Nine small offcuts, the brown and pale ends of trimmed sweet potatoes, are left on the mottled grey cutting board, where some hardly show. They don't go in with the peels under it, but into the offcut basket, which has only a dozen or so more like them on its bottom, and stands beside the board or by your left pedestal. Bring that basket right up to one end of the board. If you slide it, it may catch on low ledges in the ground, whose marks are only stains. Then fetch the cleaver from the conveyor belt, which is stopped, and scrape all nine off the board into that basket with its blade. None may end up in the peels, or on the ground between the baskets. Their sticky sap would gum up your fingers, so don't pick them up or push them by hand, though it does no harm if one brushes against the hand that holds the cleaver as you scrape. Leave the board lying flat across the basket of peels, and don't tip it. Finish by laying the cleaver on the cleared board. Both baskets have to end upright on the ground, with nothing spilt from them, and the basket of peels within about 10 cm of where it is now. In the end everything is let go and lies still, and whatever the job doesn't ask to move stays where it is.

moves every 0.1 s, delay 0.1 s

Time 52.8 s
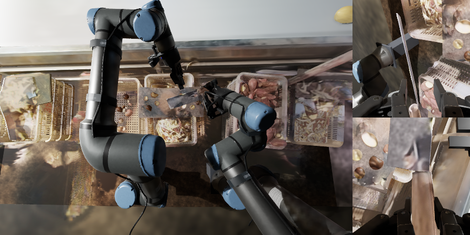C583 R532653305468577555461436567030 L504654307534568435512565575036

L518496498493496505500
L511498499496497503500
L506499499
hold
hold
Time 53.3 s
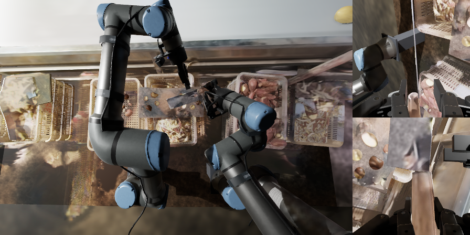C583 R532653305468577555461436567030 L510653307534565432503571570036

hold
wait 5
L504505495
L513518483
L520529469
L518528469
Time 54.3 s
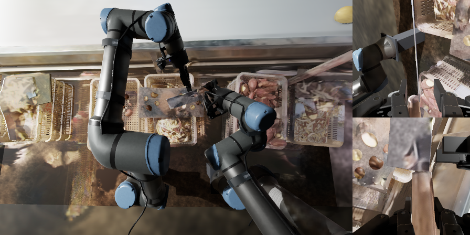C583 R532653305468577555461436567030 L513656303534565432504571570036

L509515482
L502504496
hold
hold
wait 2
L500500500500500500464
